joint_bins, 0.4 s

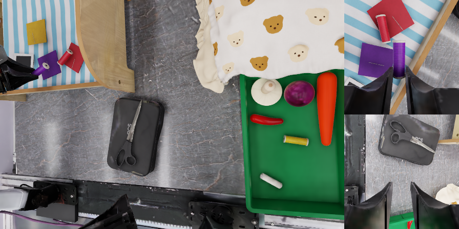R joints 66 53 69 -66 -2 -37, 101 -117 262, 23 61 -76, 92 12 38, 29. L joints -1 106 98 -59 33 52, 415 230 184, 31 -55 -78, -86 -50 1, 19. Camera 301 -349 675, -1 29 -96, 1 -96 -29

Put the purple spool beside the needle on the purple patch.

128 128 128 128 128 128 85 134 148 139 143 130 134 17
